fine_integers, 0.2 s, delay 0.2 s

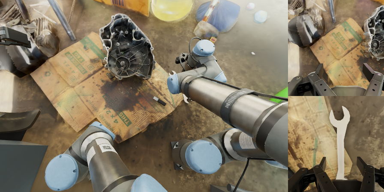R 399 -308 49, 0 0 -100, 29 -96 0, 71. L 376 338 435, 49 3 -87, 3 -100 -2, 88. Camera 54 -18 755, 37 -7 -93, -9 -100 3
39876,-30813,4912,31055,4676,3,7101,37574,33785,43516,-30110,-411,-7873,8760

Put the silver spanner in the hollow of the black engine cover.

39825,-30916,3755,31081,4837,86,4921,37575,33785,43516,-30110,-411,-7873,8760
